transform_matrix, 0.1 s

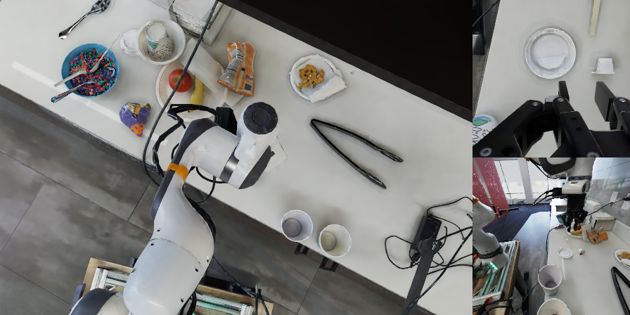R 494 -131 186, 1 3 -100, 100 5 2, 34. Camera 230 -147 1392, 19 4 -98, 23 -97 1
matrix: -0.051 0.999 0.014 0.494 0.998 0.051 0.029 -0.131 0.028 0.015 -0.999 0.186; gripper: 0.034

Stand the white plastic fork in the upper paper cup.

matrix: -0.013 1.000 -0.001 0.531 0.999 0.013 0.033 -0.075 0.033 -0.001 -0.999 0.164
